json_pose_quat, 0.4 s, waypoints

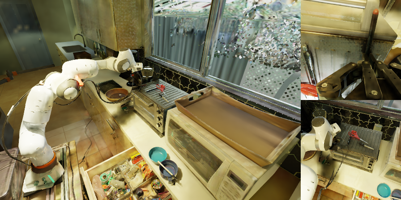R 744 243 267, 33 9 -94, -26 96 0, 7. Camera 301 -810 822, 40 76 -52, 89 -46 0
{"arm": {"position": [0.744, 0.243, 0.267], "rotation": [0.173, -0.131, 0.976, 0.022], "gripper": 0.007}}

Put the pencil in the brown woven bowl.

{"arm": {"position": [0.745, 0.246, 0.326], "rotation": [0.169, -0.134, 0.976, 0.022], "gripper": 0.000}}
